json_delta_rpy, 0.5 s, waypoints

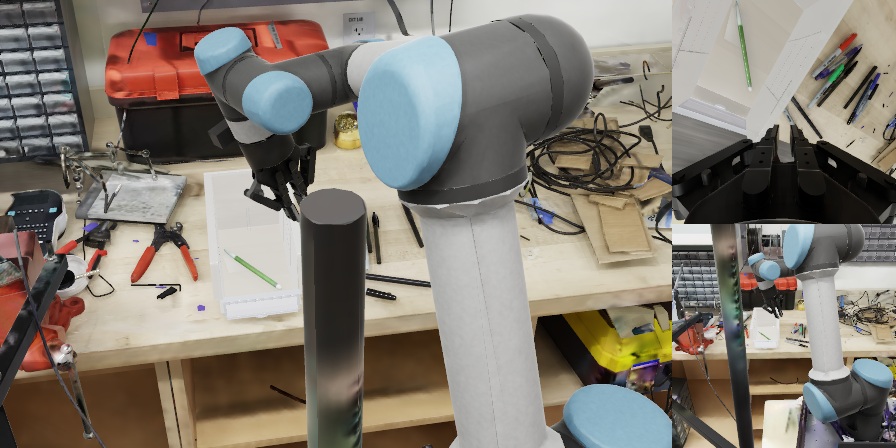R 531 273 168, 3 -33 -94, 50 -81 30, 15. Camera -527 391 899, 80 -14 -58, -17 -99 0

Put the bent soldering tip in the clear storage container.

{"arm": {"position": {"x": -5.0, "y": -206.0, "z": -53.7}, "rotation": {"roll": 11.4, "pitch": 1.0, "yaw": -26.7}}}
